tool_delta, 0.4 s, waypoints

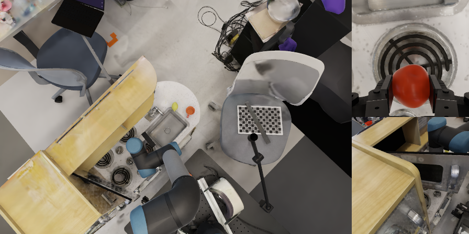R -200 1380 98, 0 100 0, 65 0 -76, 33. Camera 1483, -1 98 21, 100 1 0

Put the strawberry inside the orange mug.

R653465498501500502467
